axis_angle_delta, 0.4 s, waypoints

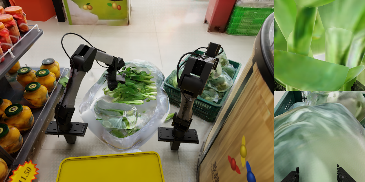R 389 -492 343, 81 -34 -49, -38 -93 2, 32. L 402 131 92, 14 18 -97, -92 -34 -20, 59. Camera -532 -103 917, 74 4 -67, 6 -100 1

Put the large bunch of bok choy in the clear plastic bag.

right position: 0.0 0.3 0.0; rotation: 0.88 -0.41 0.26 0.9; gripper: 5.1
left position: -0.3 -0.2 -0.1; rotation: -0.56 0.83 -0.01 3.2; gripper: 5.5
